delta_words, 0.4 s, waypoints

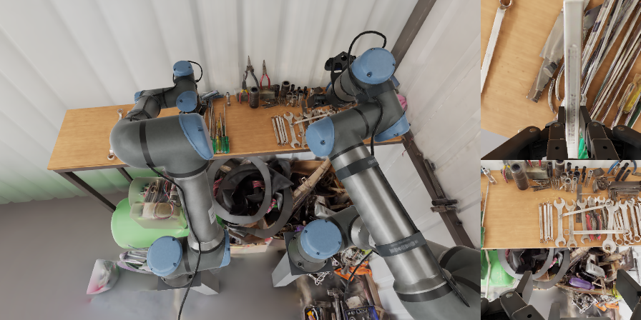R 267 631 582, -2 89 46, 100 -2 8, 88. L -238 947 793, -1 100 0, 89 1 46, 18. Camera 1050, -2 86 51, 100 2 0

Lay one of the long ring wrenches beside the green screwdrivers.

L right 149 down 13 away 9 cw 21 tipright 1 close 18
